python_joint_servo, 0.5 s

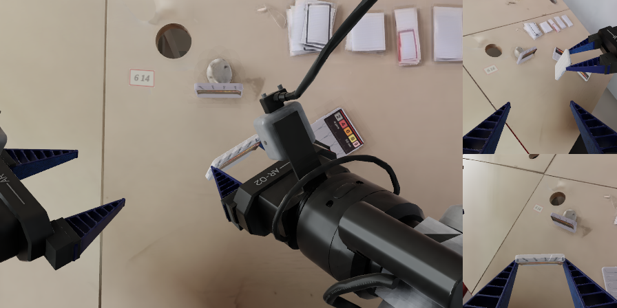R joints -22 -37 32 -126 -40 67 -63, 350 -26 142, 42 56 -72, 52 -79 -31, 64. L joints -2 63 -13 -127 80 47 90, 323 132 185, 36 -68 -63, -59 -69 42, 87. Camera 320 -14 721, 6 -1 -100, 1 -100 1
right.servo_j([-0.378, -0.649, 0.566, -2.194, -0.693, 1.172, -1.100])
right.gripper.move(0.064)
left.servo_j([-0.043, 1.103, -0.223, -2.223, 1.404, 0.825, 1.567])
left.gripper.move(0.087)

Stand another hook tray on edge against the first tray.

right.servo_j([-0.355, -0.187, 0.879, -1.961, 0.334, 1.414, -0.632])
right.gripper.move(0.024)
left.servo_j([-0.176, 1.102, -0.253, -2.428, 0.835, 1.181, 1.003])
left.gripper.move(0.088)
